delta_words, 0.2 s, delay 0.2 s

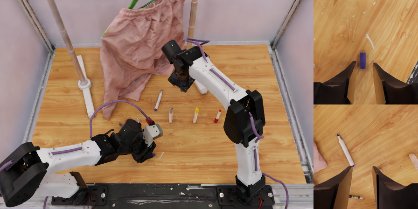R 68 828 567, 11 90 42, 79 18 -59, 34. L -53 928 327, 68 69 25, 46 -13 -88, 28. Camera 979, -2 86 50, 100 3 0

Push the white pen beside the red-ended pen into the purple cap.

R left 45 down 46 away 10 tipaway 4 ccw 8 tipright 8 close 1 L left 30 down 3 near 18 tipnear 7 cw 1 tipleft 16 open 1
